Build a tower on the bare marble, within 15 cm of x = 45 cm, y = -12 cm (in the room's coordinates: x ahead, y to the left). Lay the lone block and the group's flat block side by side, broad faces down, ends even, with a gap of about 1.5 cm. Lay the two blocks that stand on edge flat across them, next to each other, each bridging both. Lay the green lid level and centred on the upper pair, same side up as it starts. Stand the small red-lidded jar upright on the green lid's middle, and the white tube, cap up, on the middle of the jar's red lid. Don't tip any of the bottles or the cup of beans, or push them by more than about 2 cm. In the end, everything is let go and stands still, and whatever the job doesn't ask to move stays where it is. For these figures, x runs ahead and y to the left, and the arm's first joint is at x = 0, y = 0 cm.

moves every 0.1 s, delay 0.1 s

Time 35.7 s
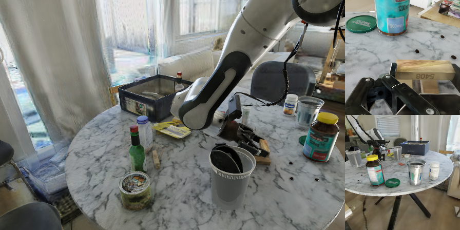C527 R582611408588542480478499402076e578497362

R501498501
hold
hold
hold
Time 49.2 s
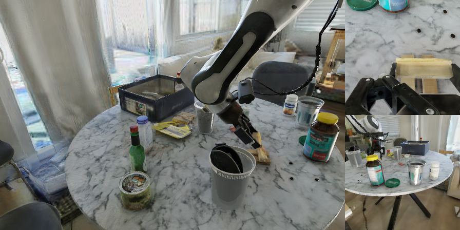C527 R576607410568571485477502403076e585479350

R497519499
R496517500
R496517500
R496517500
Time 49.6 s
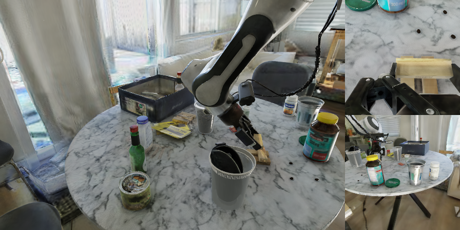C527 R576608410569571484477501403076e585480351

R495516500
R495513502
R495508503
R497503503
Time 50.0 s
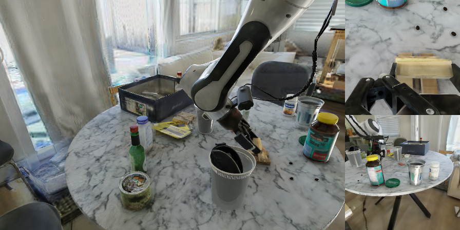C527 R575612410569570484477500403076e584482352

R499499503
R500498502
R501498500
R501498499
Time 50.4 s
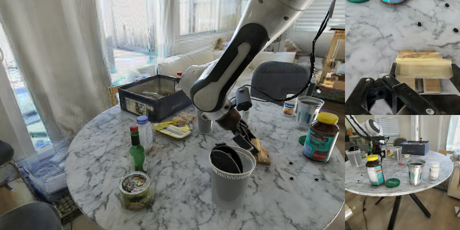C527 R574612411569571484477500403076e583483353

R501498499
R501498499
R501498499
R501498498
R501498498
R501498498
R498506500
R495513503501500500490
R494517503
R495520503
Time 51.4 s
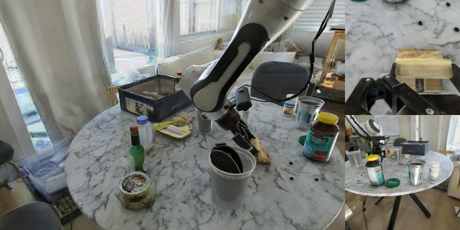C527 R574613411568571484478500402076e583483353

R498520501
R500519499
R500515500
R499511501
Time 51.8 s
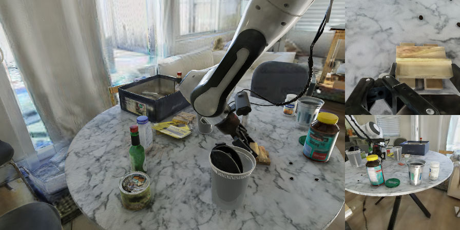C527 R574617410568571484479499402076e582484354

R499508501
R499506502
R499506502
R499506502
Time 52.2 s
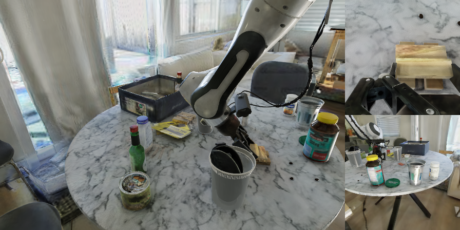C527 R574618410568571484479499402076e582485355

R499505501
R498504502
R498502502
R498501502
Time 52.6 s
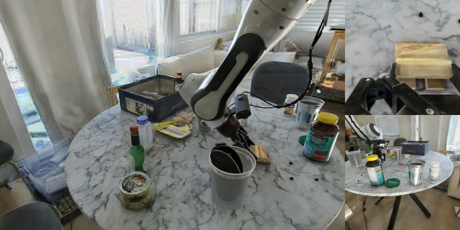C527 R574619410569571484478500403076e582486355

hold
hold
hold
R501498499
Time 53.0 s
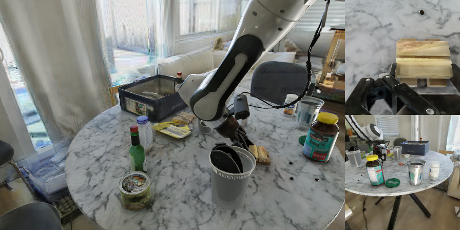C527 R573619411569571485478501403076e581486355

R501498499
R501498499
R502498499
R502498499
R502498499
R501498499
R501499499
R501499499
R501498499499499500514
R501498499499499500513
R500498499499499500513
R500498499499499500507
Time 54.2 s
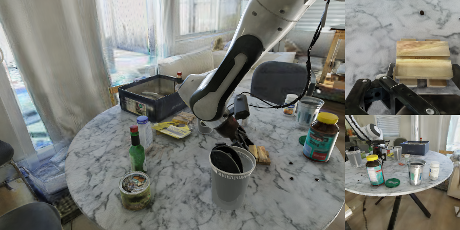C527 R573619411569571485478501403089e581486355

R496488499
R493479500498500500500
R506466507499497502500
R521458513500494504500
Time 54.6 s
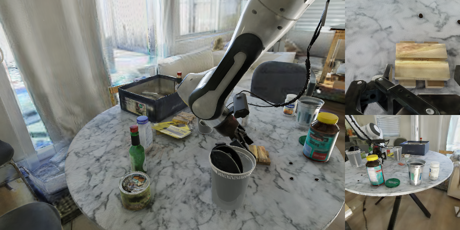C527 R573616411570570485478500402089e583484354

R543454520501489509500
R561454522502486512500
R571455521502482517500
R575455517501479520500
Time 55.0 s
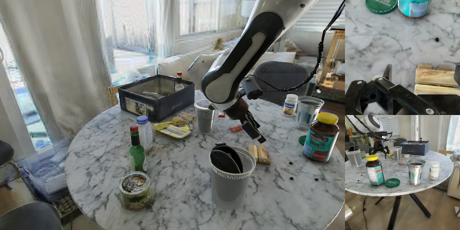C527 R587602421567574494490501400089e593474348

R572452513500476522500
R568450510499474523500
R560447507498473525500
R554445506497473527500
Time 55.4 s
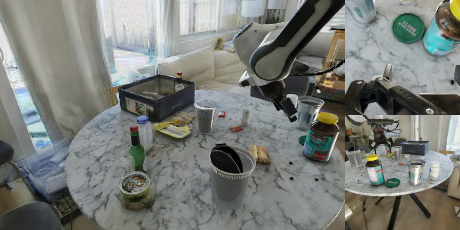C527 R610588428551586506513499401089e611461335

R555454509496473526500
R559462514496472525500
R554502518496473522500
R548538521496474519500
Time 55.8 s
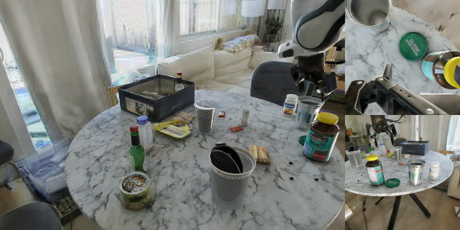C527 R629575432527596510539498408089e622457324

R536569520495476516500
R528586521494479512500
R520586522495483508500
R517579524497487506500
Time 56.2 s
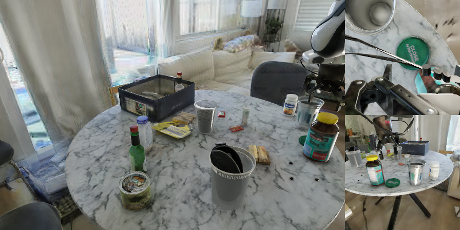C527 R638594433509599506559500419089e622460334

R512561520499492503500
R508545515500496501500
R505526512
R503512512
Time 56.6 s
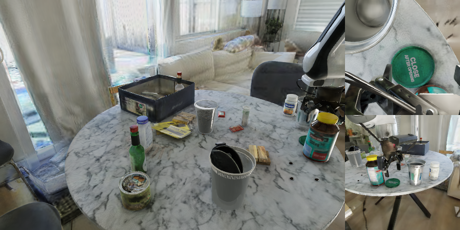C527 R641610434507600502564497423089e620466347

R502504512504500501500
R502501511504501501500
R502501510504501501500
R502501509503501501500
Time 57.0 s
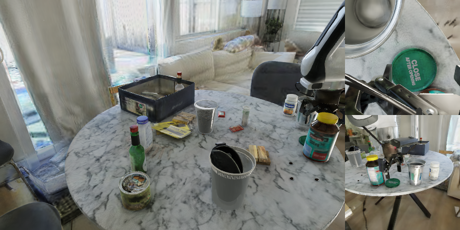C527 R641611435507600503564498423089e620467349

R502502507
R502502505
R502502504
R500502502
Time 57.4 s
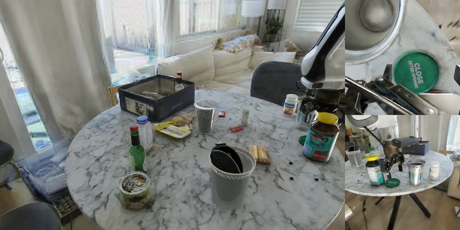C527 R642611437507600505564500423089e620467350

hold
hold
hold
hold
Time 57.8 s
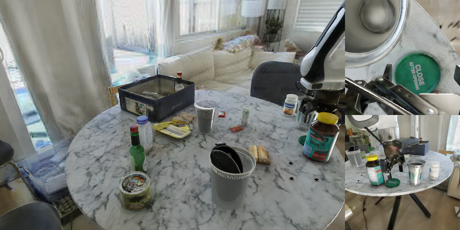C527 R642611437507600505564500423089e620468351

hold
R501511502501500501500
R501522505502500502500
R502532505
R503538505
R502533503
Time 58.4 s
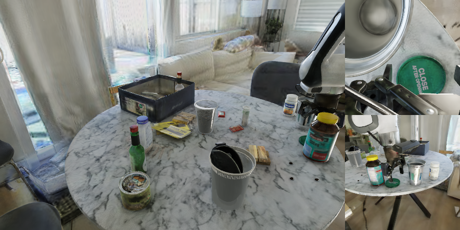C527 R642618438505600507564502423089e620471354

R500525502
R496516499
R494509496
R495504494500500499500
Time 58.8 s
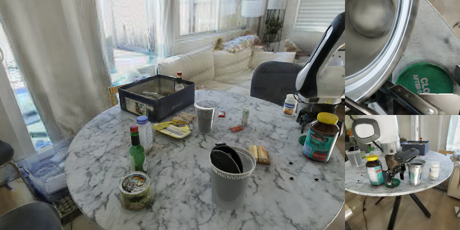C527 R641625438505600506564502423089e620474359

R498500492499500498500
R499499492
R500498493
R500498493
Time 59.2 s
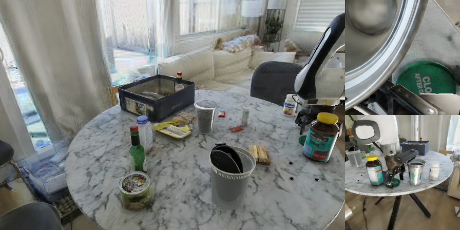C527 R640625438505600506564501423089e620475360

R501498494
R501498494
R501498494
R500498494
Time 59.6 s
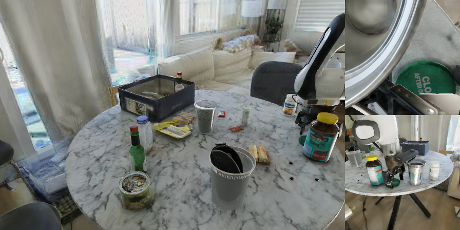C527 R641626437506600506564501423089e619475359

R499498495
R499497497
R500497499
R500496500
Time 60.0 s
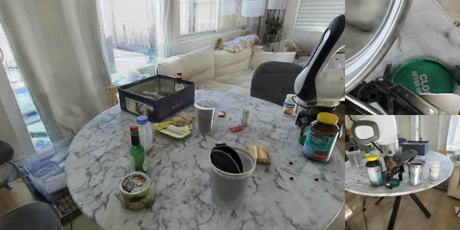C527 R640626436507600505564499423089e619474359

R500497500
R500498500
hold
hold
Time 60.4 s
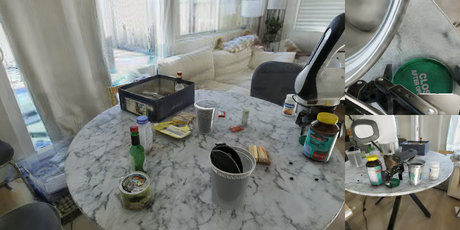C527 R640625436507600506564500423089e619474359

hold
hold
R500501500500500501460
R500501500500500501460
R500501500500500501460
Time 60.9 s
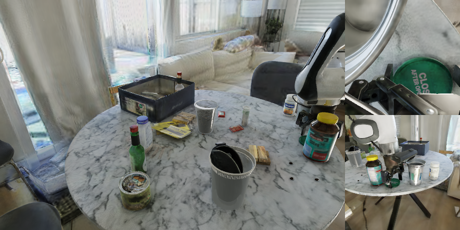C527 R641625436507600506564500423079e619474359

R500501500500500501460
R500501500500500501460
R499501500500499500460
hold
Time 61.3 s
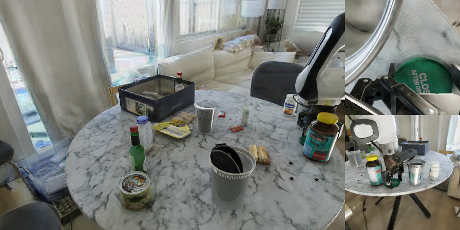C527 R641625436507600506563500423079e619474358

hold
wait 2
R500490498499500499490
R500480495
R497461504
